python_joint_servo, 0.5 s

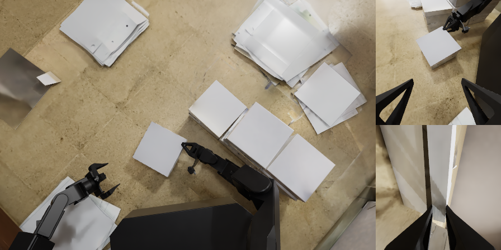R joints -42 19 110 -44 25 -35 -6, 467 -58 102, 55 75 -37, 17 33 93, 24. L joints 32 -61 -65 83 41 -37 -4, 377 269 231, 30 -68 -67, -91 -40 0, 99. Camera 386 -62 1416, 13 -2 -99, -14 -99 0
right.servo_j([-0.733, 0.338, 1.926, -0.765, 0.437, -0.614, -0.102])
right.gripper.move(0.024)
left.servo_j([0.565, -1.063, -1.133, 1.451, 0.721, -0.638, -0.078])
left.gripper.move(0.099)

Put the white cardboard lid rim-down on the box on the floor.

right.servo_j([-0.680, 0.290, 1.902, -0.634, 0.420, -0.693, -0.165])
right.gripper.move(0.013)
left.gripper.move(0.100)
